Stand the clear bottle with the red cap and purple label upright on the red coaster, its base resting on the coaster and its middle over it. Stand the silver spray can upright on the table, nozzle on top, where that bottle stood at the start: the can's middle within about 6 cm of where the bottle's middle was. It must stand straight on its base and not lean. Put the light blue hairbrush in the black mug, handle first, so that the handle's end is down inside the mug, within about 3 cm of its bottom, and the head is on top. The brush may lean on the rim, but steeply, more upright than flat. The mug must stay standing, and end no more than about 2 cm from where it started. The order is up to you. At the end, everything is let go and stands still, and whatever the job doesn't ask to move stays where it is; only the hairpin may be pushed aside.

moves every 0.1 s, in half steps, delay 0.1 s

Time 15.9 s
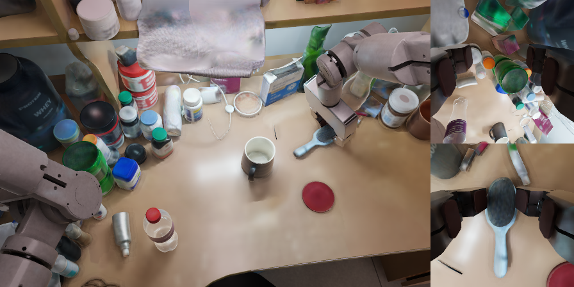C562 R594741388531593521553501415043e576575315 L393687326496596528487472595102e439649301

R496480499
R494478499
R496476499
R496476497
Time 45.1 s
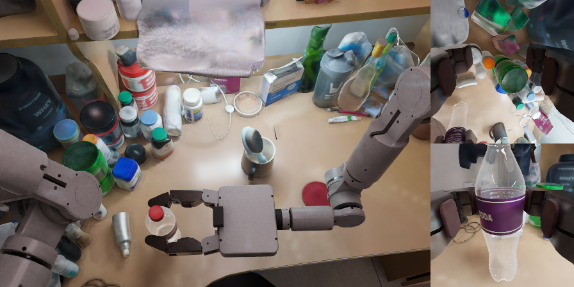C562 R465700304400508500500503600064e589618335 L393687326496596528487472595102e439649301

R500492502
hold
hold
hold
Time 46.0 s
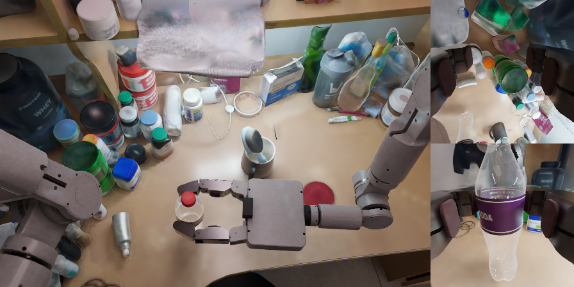C562 R487699313400503509509505599064e600622338 L393687326496596528487472595102e439649301

R685502549492526503500e596544504
R617498529496518501500e561526499
R549502511498508500500e526512500
R508502501
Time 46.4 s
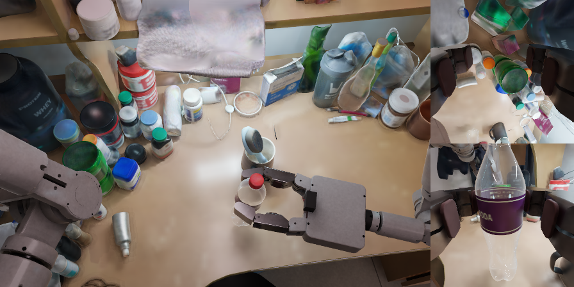C562 R518699322403502524525510596064e616630339 L393687326496596528487472595102e439649301

R500500500
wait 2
R530502515500506500500e516506498
R606508548501522496500e557518496
R693512577503538492500e599530486
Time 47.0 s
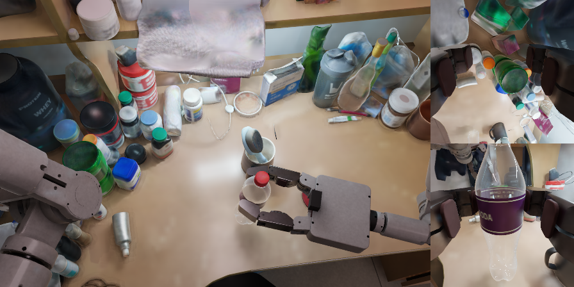C562 R524698325404501529529509595064e621631338 L393687326496596528487472595102e439649301

R735506577504544488500e619532477
R721500553504542486500e611524472
R655496529503530490500e578518477
R565502510501512496500e532506489
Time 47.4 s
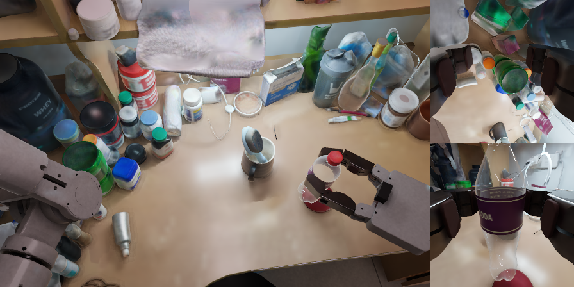C562 R567698338417506555555503583064e641637334 L393687326496596528487472595102e439649301

R514502502
hold
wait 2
R500504500
R500508500
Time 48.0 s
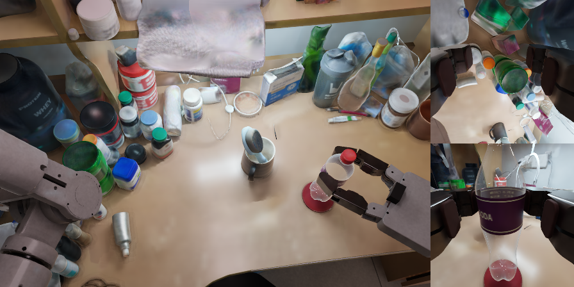C562 R572698339419507558558503581064e644638333 L393687326496596528487472595102e439649301

R500512500
R500512500
R502510500
R502508502
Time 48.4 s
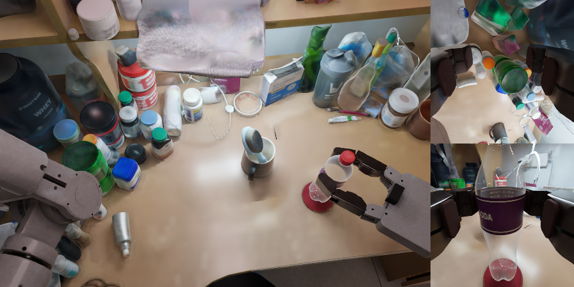C562 R572700339419507558558503581064e644639333 L393687326496596528487472595102e439649301

R500506500
R500506500
R500506500
R500506500
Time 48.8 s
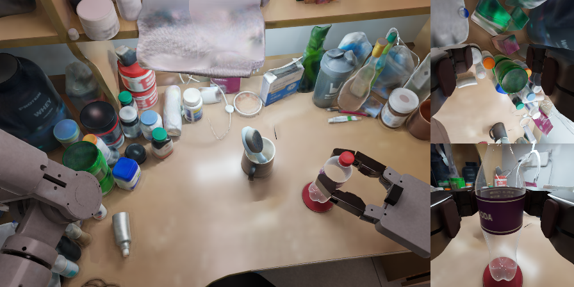C562 R572701339419507558558503581064e644640333 L393687326496596528487472595102e439649301

R502506500
R502506502
R500506502
R500504500
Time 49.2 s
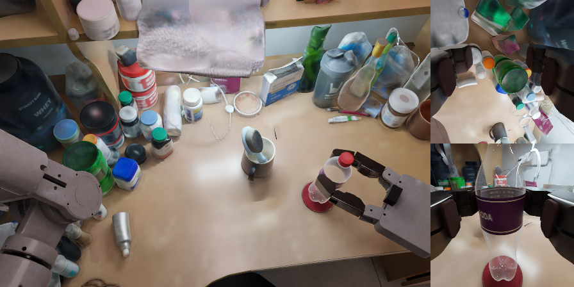C562 R572703339419507558558503582064e645641332 L393687326496596528487472595102e439649301

R500504500e508496499
R500506500e508496499
R502504500
R500504500
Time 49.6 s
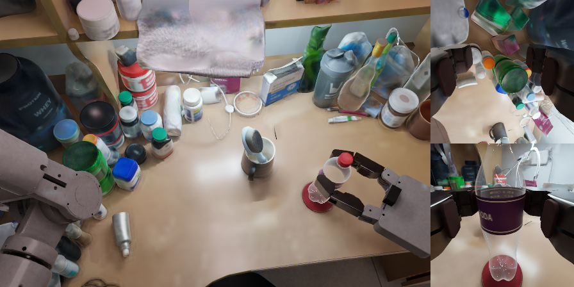C562 R572704339419507558558503581064e646641332 L393687326496596528487472595102e439649301

R500504500
R500504500
R500504500
hold
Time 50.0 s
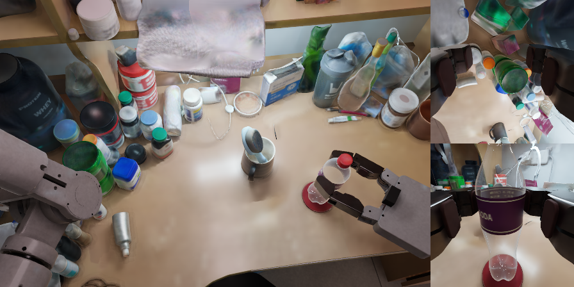C562 R572704339419507558558503581064e646642332 L393687326496596528487472595102e439649301

hold
hold
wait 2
R502502498500500500513
R504502499500500500513
